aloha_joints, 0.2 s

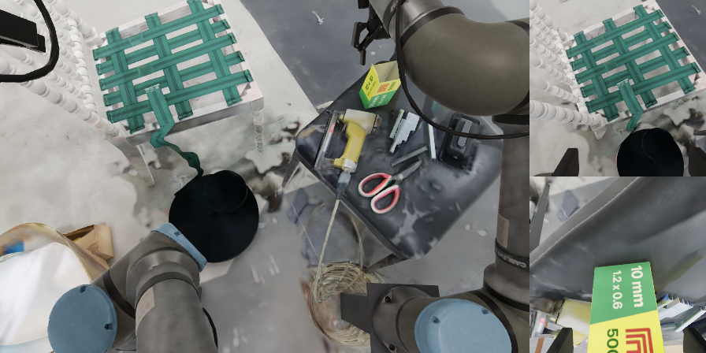R joints -77 -144 -46 -123 95 5, 631 -272 92, -66 -9 -74, 12 -99 2, 87. L joints -46 -54 -109 -86 72 41, 370 367 432, 48 1 -88, 0 -100 -1, 88. Camera 76 3 759, 33 3 -95, 4 -100 -2
[-0.795, -0.934, -1.903, -1.507, 1.265, 0.722, 1.00, -1.337, -2.514, -0.801, -2.154, 1.650, 0.094, 1.00]

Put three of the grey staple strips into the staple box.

[-0.795, -0.934, -1.903, -1.507, 1.265, 0.722, 1.00, -1.362, -2.442, -0.884, -2.024, 1.693, 0.167, 0.54]
